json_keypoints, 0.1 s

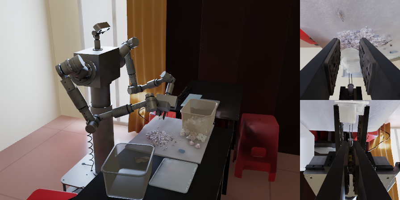R 404 18 120, 1 80 -60, -100 0 -1, 2. L 403 18 74, -1 -76 -65, 100 -1 0, 20. Camera 936 -1678 843, -32 88 -34, 94 34 0
{"right": {"points": [402.9, -77.1, 192.8, 414.8, 18.4, 120.3, 392.3, 18.4, 120.1]}, "left": {"points": [404.5, 108.9, 152.5, 422.7, 17.7, 74.1, 383.1, 18.2, 74.3]}}

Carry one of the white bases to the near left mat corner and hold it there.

{"right": {"points": [402.7, -78.8, 191.6, 413.5, 16.1, 118.2, 393.5, 16.1, 118.0]}, "left": {"points": [403.3, 108.2, 153.3, 418.7, 16.9, 75.1, 385.3, 17.3, 75.2]}}
